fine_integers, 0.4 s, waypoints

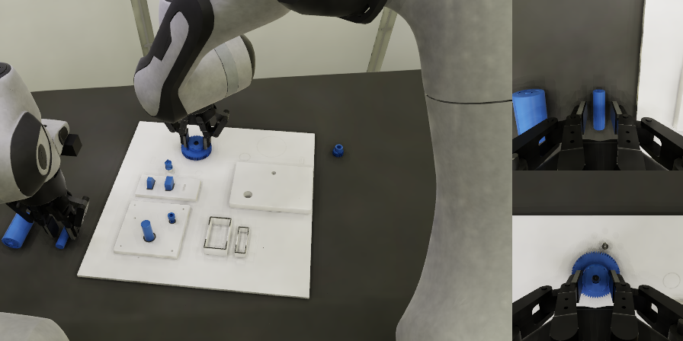R 550 19 39, 9 4 -99, -25 -97 -6, 31. L 377 265 26, 0 0 -100, -26 -97 0, 29. Camera -151 5 702, 67 -10 -74, -15 -99 0
54953,1933,3939,-30620,3906,-1368,3080,37706,26518,2610,-31130,4084,-32,2855

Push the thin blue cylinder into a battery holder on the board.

54932,1928,4089,-30596,3903,-1470,4207,37662,26541,2576,-31165,4115,-175,46
